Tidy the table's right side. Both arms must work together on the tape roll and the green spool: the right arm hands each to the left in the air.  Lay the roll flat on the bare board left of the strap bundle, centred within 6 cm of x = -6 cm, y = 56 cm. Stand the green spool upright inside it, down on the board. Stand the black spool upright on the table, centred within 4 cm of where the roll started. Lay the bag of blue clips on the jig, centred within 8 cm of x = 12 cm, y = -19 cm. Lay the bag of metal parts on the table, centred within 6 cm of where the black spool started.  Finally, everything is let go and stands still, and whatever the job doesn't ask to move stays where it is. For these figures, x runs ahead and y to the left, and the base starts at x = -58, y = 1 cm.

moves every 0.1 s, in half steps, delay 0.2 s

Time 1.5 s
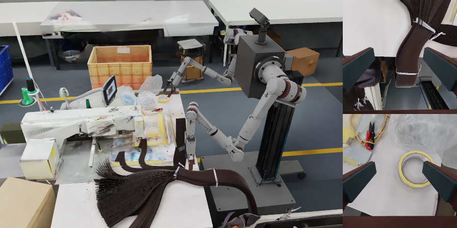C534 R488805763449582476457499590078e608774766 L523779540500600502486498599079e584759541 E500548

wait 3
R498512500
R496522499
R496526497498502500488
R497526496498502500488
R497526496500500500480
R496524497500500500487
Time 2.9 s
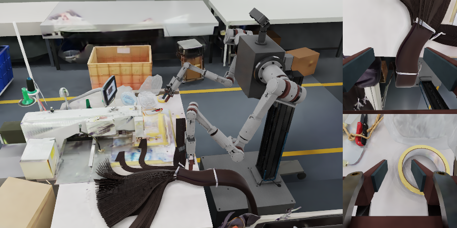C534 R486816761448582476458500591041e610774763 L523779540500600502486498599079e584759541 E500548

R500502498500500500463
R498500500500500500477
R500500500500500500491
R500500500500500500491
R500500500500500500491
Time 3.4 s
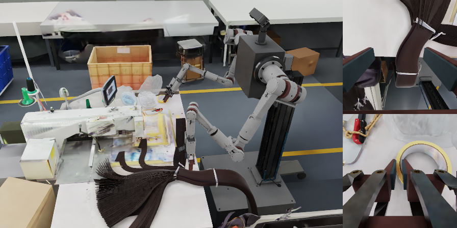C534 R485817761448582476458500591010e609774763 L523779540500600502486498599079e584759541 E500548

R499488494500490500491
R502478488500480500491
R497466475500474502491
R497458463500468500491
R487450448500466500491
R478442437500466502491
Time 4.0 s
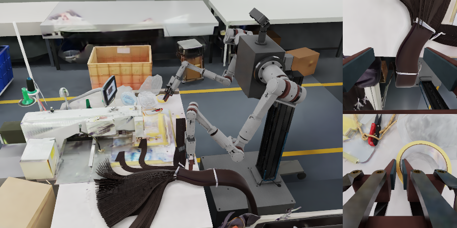C534 R486811755454582466441501581010e603773767 L523779540500600502486498599079e584759541 E500548

R476450440500472502491
R473460448502478500491
R484478472502488500491
R493492495
hold
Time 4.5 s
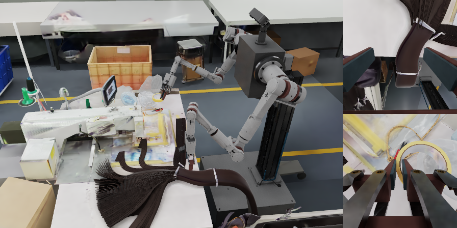C534 R480799740463582456423500564010e590771769 L523779539500600502486498599079e584759541 E500548

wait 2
R501500476498496500491e497502492
R504500414494486497491e484504470
R512498340493474495491e468504441
R522486275491464495491e457502416
R540470233490456497491e449496396
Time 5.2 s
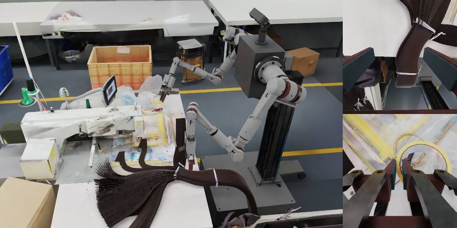C534 R482800724470581450417503556010e585770761 L523779540500600502486498599079e584759541 E500548

R562454218494448499491e445488386
R585442223498444502491e445478382
R600436247499446506491e451472386
R604436284503452508491e457468397
R597446331507458509491e465466413
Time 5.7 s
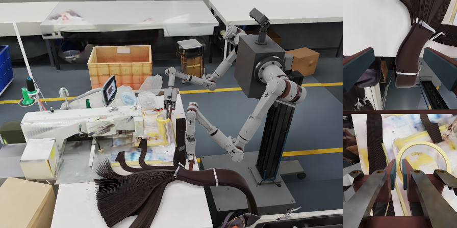C534 R501788652497579439401506512010e572767735 L523779539500600502486498599079e584759541 E500548

R579458381507468509491e475470432
R547476434503482506491e487482462
R517492476502494502491e496494485
R503498496
hold
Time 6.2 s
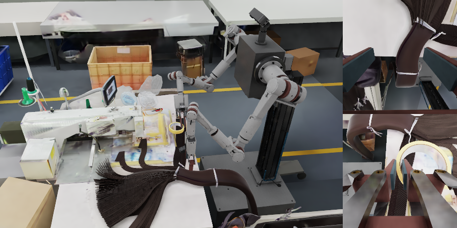C534 R518779624507582443401500487010e566761719 L523779539500600502486498599079e585759541 E500548

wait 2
L493500507502506502500e498500500
L474500527505520505500e494496499
L454500552509538509500e486492500
L437498578512554516500e482488502
L429494603514564518500e476484501
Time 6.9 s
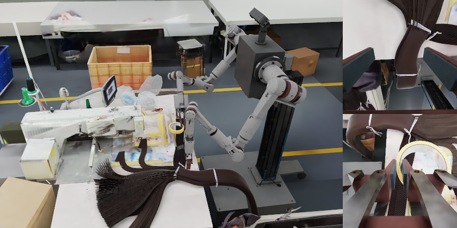C534 R518779624507582443401500488010e566761719 L518779545497600506502494600079e583758541 E500548

L431490624517572521500e471480502
L434486640519578525500e471480502
L447482648519578525500e469478502
L461478652521576525500e469476502
L473474650523570525500e471478502
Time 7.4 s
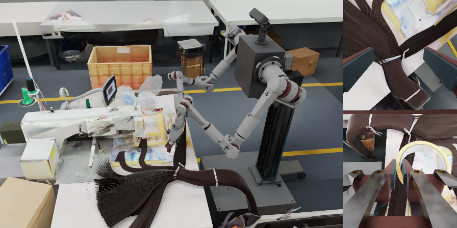C534 R518779624507582443401500488010e566761719 L499775581487595530569487571079e576753541 E500548

L487474638521562525500e473478502
L496476619517554523500e477480503
L501480595514542516500e479482503
L503484569513530512500e486488502
L503492539507518507500e494494499
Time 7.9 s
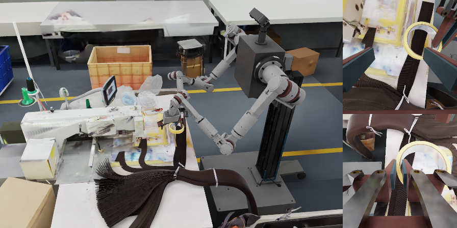C534 R518779624507582443401500488010e566761719 L496768616491584554598497520079e570748542 E500548

L502498512e498498500
hold
hold
hold
hold
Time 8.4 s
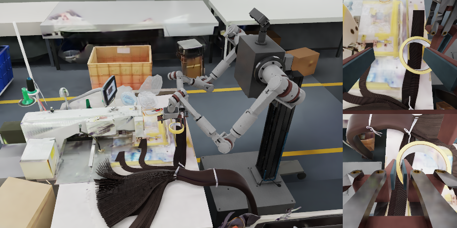C534 R518779624507582443401500488010e566761719 L496767621493582557599500512079e569747542 E500548

L502510500
L504520503
L504524503500498500491
L504524503500498500491
Re488500515 L503524505500500500484
Re485498518 L504522503500500500490
L502522502500500500485
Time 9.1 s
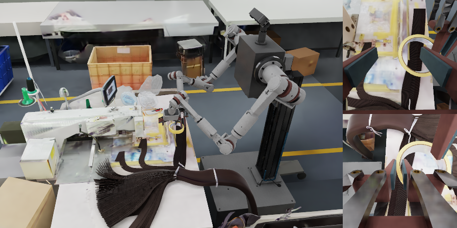C534 R519779624508582443401501488010e565761719 L497772623492582557599501512067e571749542 E500548

L501524504500500500490
L501524504500500500484
L501524504500500500489
L501518504500500500489
Re488498515 L502514502500500500495
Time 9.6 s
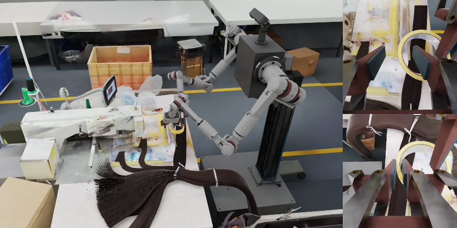C534 R518779624507582444401500488010e564760720 L497777624492582557599501513045e573751543 E500548

Re490498515 L500508500500500500461
L500502500500500500463
L500500500500500500476
L500500500500500500491
L500502500500500500491
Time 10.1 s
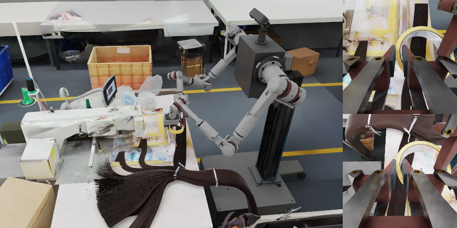C534 R518779624507582444401500488010e563760722 L497780624492582557599501512011e574752543 E500548

L500502500500500500491
R500500498500500500520
R500500498500500500520
R500500500500500500515
hold
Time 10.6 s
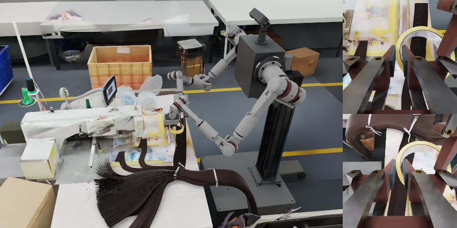C534 R518779624507582444401500488026e563760722 L497780624492582557599501512010e574752543 E500548

hold
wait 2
R500490502
R499478504
R497474506
R499474506
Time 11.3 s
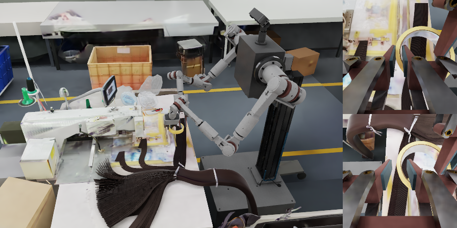C534 R518777625507583444401501488028e562760723 L497780624492582557599501512010e574752543 E500548

R495474522500500500521 L501488480500496500491
R491472537500500500521 L501474462500492500491
R484458560500516500532e489502539 L502458438500484500491
R479446580500530502522e494508544 L503446418500480500491
R476444588500534502524 L500444411500480500491
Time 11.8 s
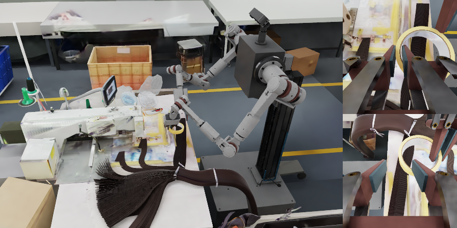C534 R517768633505582443400501493055e559758725 L497775616488582556598501519010e575751538 E500548

R478442586498534500514 L500444411500478500491
R482450576500530502508 L501450421500482502491
R483456566500526502500 L502456430500484502491
R489476535500514500500 L499474462500490500491
R497496508 L499494492
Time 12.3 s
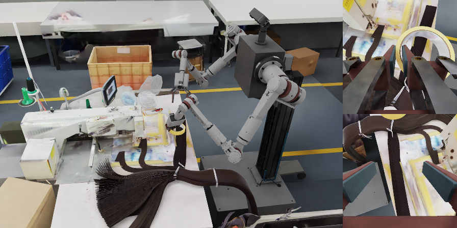C534 R512754654488582444403501522078e557759733 L498761594478582554593500537010e578750529 E500548

hold
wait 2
L496506487e505502497
L486522454500496500491e515508492
L476544408500492498491e530516486
L478568366500488498491e543520480
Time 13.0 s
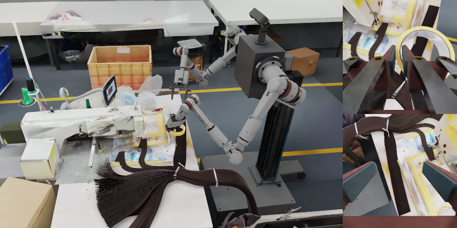C534 R511753656486582445403500524078e557758734 L497762589477582553592501538010e581751525 E500548

L486584333500484498491e556524473
L505598311501484496491e562524472
L525602298501482496491e566522473
L547602296500482498491e568520475
L566596307500484500491e566518477
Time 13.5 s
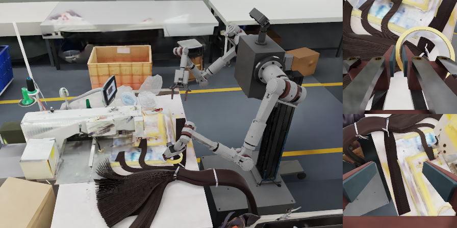C534 R511753656486582445403500524078e557758734 L494782549473582550588500548010e592755520 E500548

L577584331502486500491e561514480
L575568363500488500491e550510485
L562548399500490500491e538506489
L540528443500494500491e523504493
L515510480e510502499
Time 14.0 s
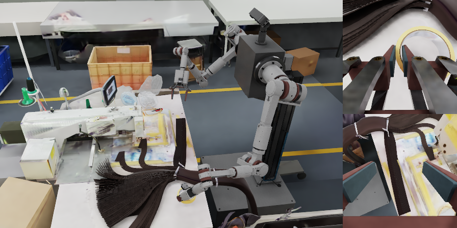C534 R511753656486582445403500524078e557758734 L514805502466582546581500559010e608759515 E500548

L503502496
hold
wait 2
L500510500
L500520500
L502524500
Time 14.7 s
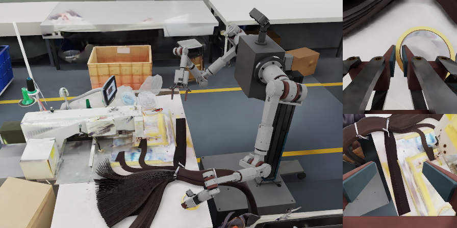C534 R511753656486582445403500524078e557758734 L516807498465582546580500560010e611759514 E500548

L502526500
L502526502
L500524502
L500524500
L502522500
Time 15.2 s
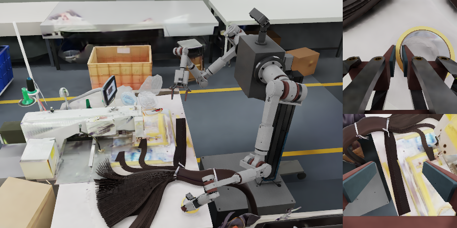C534 R511753656486582445403500524078e557758734 L516813498465582546580500560010e611760515 E500548

L502516502
L502512502
L500508500500500502519
L500502500500500502519
L502500500500500500515
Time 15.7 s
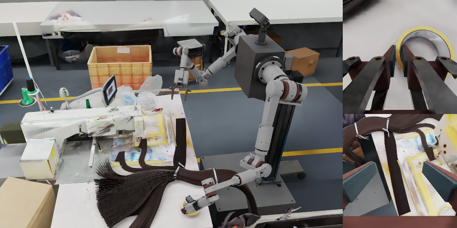C534 R511753656486582445403500524078e557758734 L516817498465582545580501560012e612761516 E500548

hold
hold
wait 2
L500490500
L500478498
L504460501500508500512
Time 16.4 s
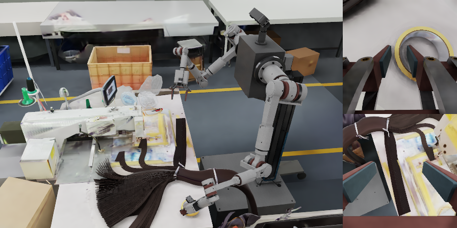C534 R511753656486582445403500524078e557758734 L516817499465582545580501560028e611760515 E500548

L507448507500518500512
L503434521500528500526
L501426534500534500520
L495424548498534502533
L494426560498534502523
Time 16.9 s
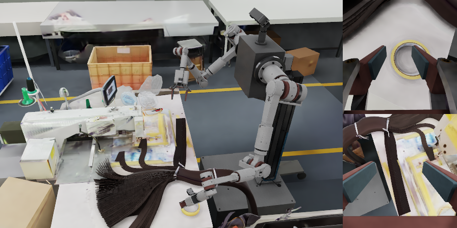C534 R511753656486582445403500524078e557758734 L518802504476582552590500543055e607756511 E500548

L494442558500528500514
L491458551500522500500
L495480525500512502500
L497496506
hold
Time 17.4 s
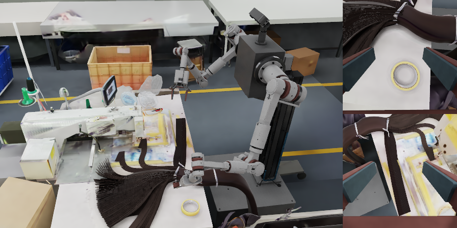C534 R511753656486582445403500524078e557759734 L516788517487582556598501521078e599752509 E500548

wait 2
R490502513500504500500e501502506
R461506547498514498500e503506521
R428512597499528496500e507508539
R407520649501540494500e510510558
R399528696501550494500e514512573
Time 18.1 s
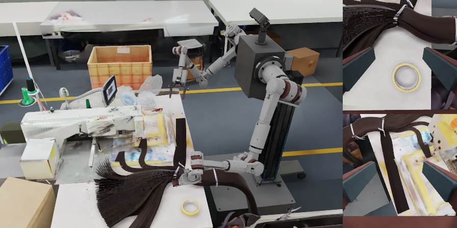C534 R503754666481582446406502535078e558759739 L516788517487582556598501521078e599752509 E500548

R400530741503558494500e521510586
R420530776505562493500e523506596
R445526799505566493500e527502601
R476518810505566493500e531498599
R507508804507562495500e533492597
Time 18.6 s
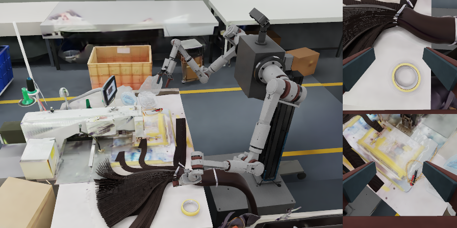C534 R479761733461585465439505579078e563761761 L517788517487582556598501521078e599752509 E500548

R532496779506558497500e534488591
R551490745506550497500e531486581
R556486699506540499500e527484566
R547486644504530499500e522488549
R531490583502518498500e512492530
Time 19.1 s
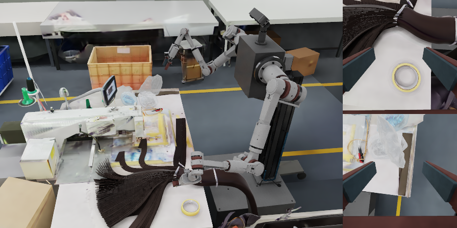C534 R488760804453588493486501599078e570758782 L516788517488582556598501521078e599752509 E500548

R512494530500506500500e505498511
R501500504
hold
hold
hold
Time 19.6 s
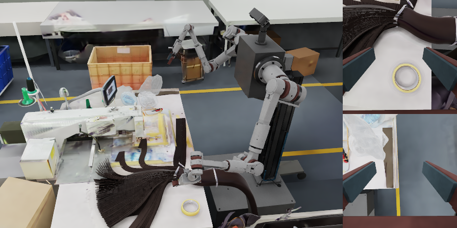C534 R492759815453588497494500600078e571757788 L516788517488582556598501521078e599752510 E500548

B503497505
B507493509
B510490513
B513487515
B513486516
B514486517
B514486517
B514486517
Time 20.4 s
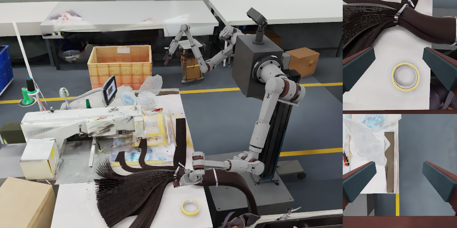C534 R482759813454588496490500599078e564757789 L517788516486582555597501524078e600752511 E500548

B514486517
B513486516
B513486516
B513486516
B514487517
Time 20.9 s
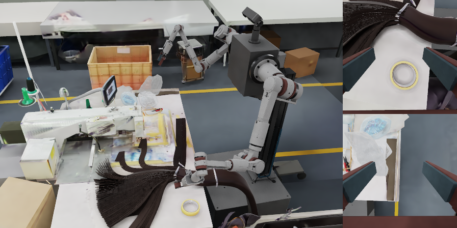C534 R472759810454588494486500599078e555757789 L518788515484582555596501528078e601752513 E500548

B514487517
B514487517
B514486517
B513486517
B513486516
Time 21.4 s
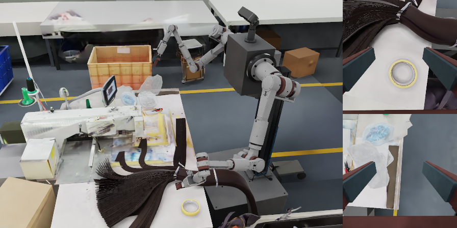C534 R460759806454588492482500598078e543757789 L519788513481582554595501532078e602752515 E500548

B513486516
B514486517
B514486517
B514486517
B514486517
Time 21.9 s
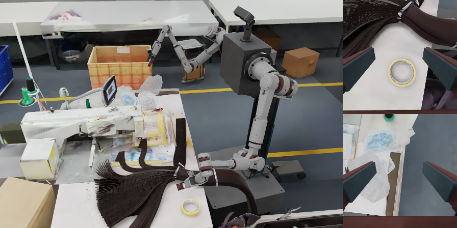C534 R449759803454588490478500598078e533757789 L520788513479582553593501536078e602752518 E500548

B513486516
B513486516
B513486517
B514486517
B514486517
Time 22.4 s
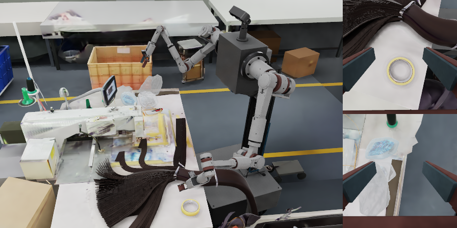C534 R438759799455588488474500597078e523757788 L521788512477582552592501539078e603752520 E500548

B514486517
B514486517
B513486516
B513486516
B513486516
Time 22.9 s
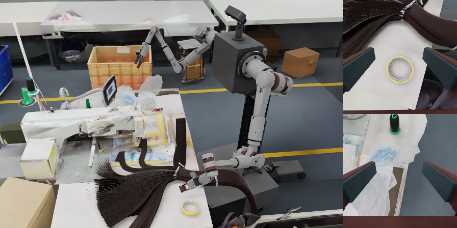C534 R427759794455588486470500595078e512757787 L522788511475582551590501543078e604752523 E500548

B513486517
B514486517
B514486517
B514486517
B514486516
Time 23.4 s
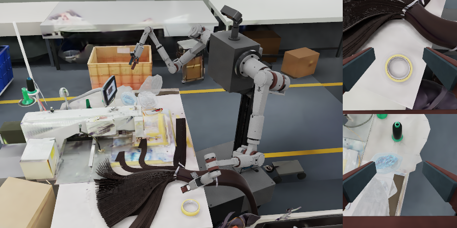C534 R417759789456588484466500594078e502757786 L523788510473582550588501547078e604752525 E500548

B513486516
B513486517
B510490512
B506493508
hold
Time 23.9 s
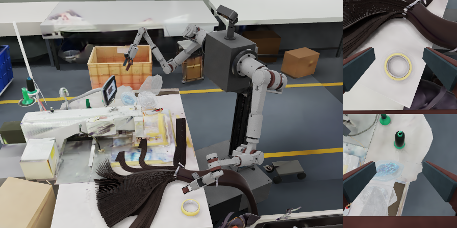C534 R407759784457588483462500593078e493757784 L524788509471582549586501550078e604752527 E500548

hold
hold
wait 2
R487508498500502500500e500502496
R461530489498506499500e497502487
R428560478497512496500e493504479
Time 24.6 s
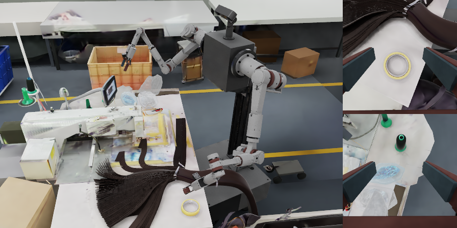C534 R405759783457588482462500592078e490757783 L524789509470582549586501551078e605752528 E500548

R409584468498514495500e488502470
R405602457498514495500e486502464
R411610454501514494500e486500464
R428604455504512496500e486500469
R447584463504508497500e490500475
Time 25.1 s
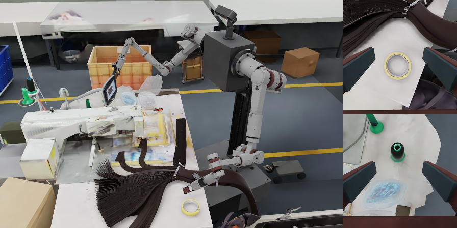C534 R380783775458590488475502597078e488757776 L524788509470582549586501551078e605752528 E500548

R472554475502504496500e492498485
R492520489e495498493
R499502497
hold
hold
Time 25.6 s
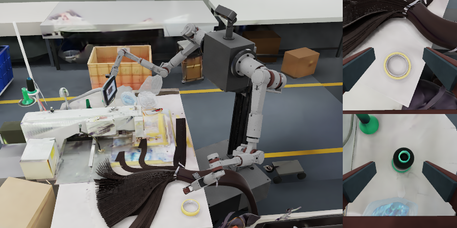C534 R373795768459591491479501598078e486757771 L524789509470582549586501551078e605752528 E500548

hold
R498510504
R496520507
R496524507
R496524504
R495522502
R493522501
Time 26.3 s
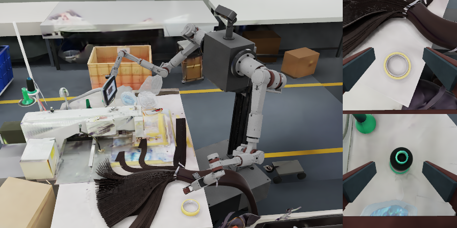C534 R372799770459591491479500598078e486757771 L524789509470582549586501551078e605752528 E500548

R491522500
R491522500
R489522499
R489522499
R489520499
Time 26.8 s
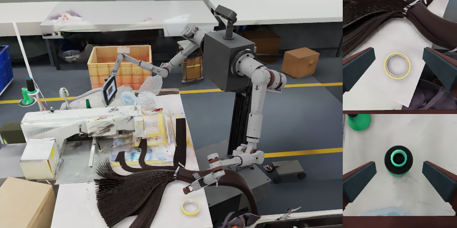C534 R369805770459591491479500598078e486757771 L524789509470582549586501551078e605752528 E500548

R487520498
R490516497
R495512497
R496504498500500500460
R500500500500500500460
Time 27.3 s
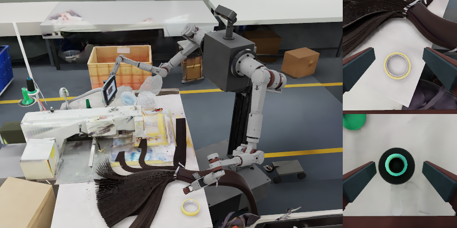C534 R367810770459591491480501598078e485757771 L524789509470582549586501551078e605752528 E500548

R500500500500498500460
R500502500500500500460
R500500500502500501460
R500500500500500500460
R504490500
